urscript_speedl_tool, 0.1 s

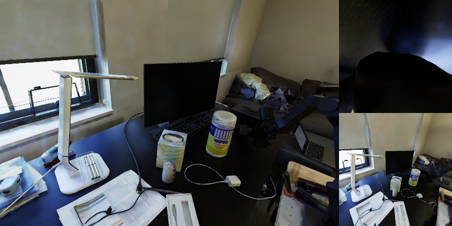R 491 491 807, 4 62 79, -100 3 2, 74. Camera 558, 4 45 89, 100 -8 0

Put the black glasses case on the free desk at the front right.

speedl(in_tool([0.038, 0.000, 0.011, -0.02, 0.11, 0.00]), a=5)
rq_move(42)
